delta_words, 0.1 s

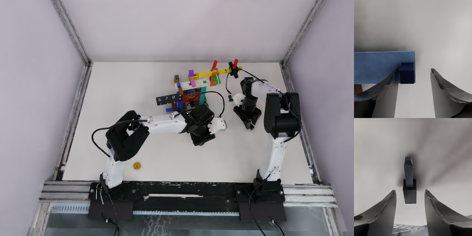R 349 970 512, 7 99 -9, 82 -1 57, 38. L 103 940 420, 48 87 10, 20 0 -98, 41. Camera 990, -1 87 49, 100 1 0

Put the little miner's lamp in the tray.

R right 0 L left 5 up 7 tipleft 1 close 1
